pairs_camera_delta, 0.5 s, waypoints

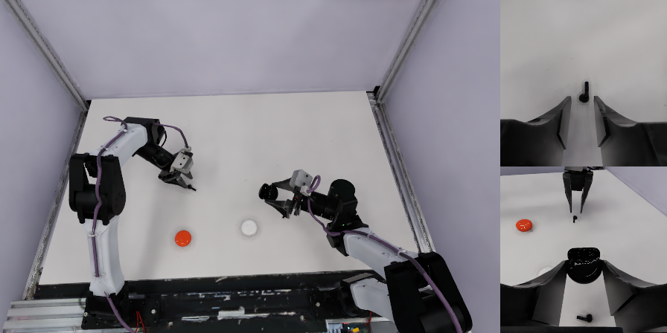R 62 73 840, -92 -30 27, 38 -86 35, 49. L -203 46 986, 71 55 44, -35 82 -45, 31. Camera 918, 0 -50 -86

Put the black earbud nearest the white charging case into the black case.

R: rotation rx=+0.0 ry=+0.0 rz=+0.1 grip=-42 | L: position x=+0 y=+13 z=+19 rotation rx=-1.2 ry=-0.1 rz=-0.3 grip=-1
